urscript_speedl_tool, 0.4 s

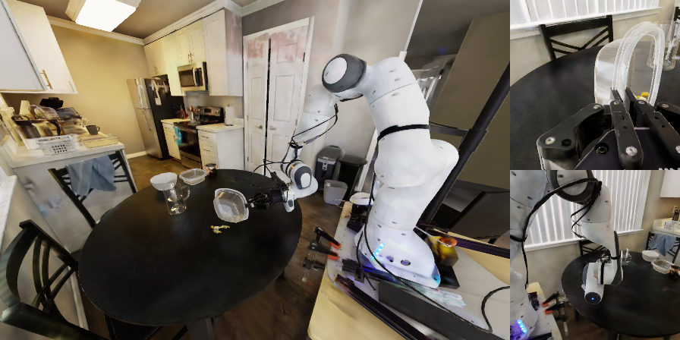R -33 447 601, -95 19 -25, -24 6 97, 9. Camera 573, 0 41 91, 100 -1 0

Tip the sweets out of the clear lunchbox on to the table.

speedl(in_tool([0.004, 0.114, -0.099, -0.07, 0.03, 0.14]), a=5)
rq_move(255)
